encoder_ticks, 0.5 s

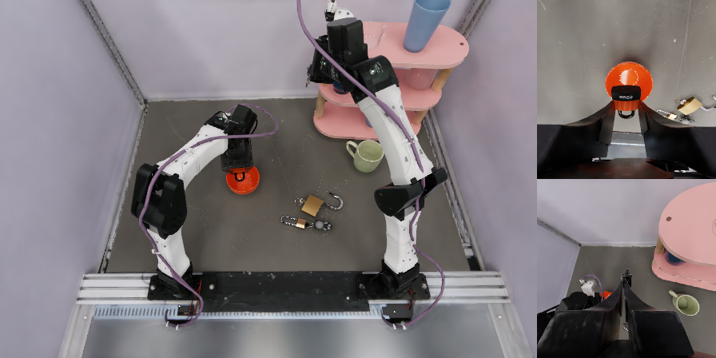R joints 28 116 147 -56 9 22, 474 -74 393, 85 28 -45, 15 -95 -29, 4. L joints -27 106 88 -57 -10 -32, 346 143 116, 31 4 -95, 11 -99 -1, 42. Camera -162 18 949, 49 3 -87, 0 -100 -4
2362,3371,3715,1407,2151,2302,4,1739,3255,3053,1402,1929,1687,42

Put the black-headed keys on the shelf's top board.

2332,3352,3693,1547,2301,2164,0,1739,3255,3053,1402,1929,1687,0
